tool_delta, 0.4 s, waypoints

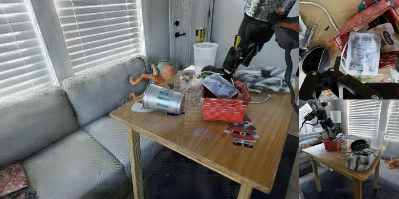R 236 203 509, -8 93 36, -78 16 -60, 88. Camera 346, -4 48 88, 100 7 0

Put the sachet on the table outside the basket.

R507508573511503512501
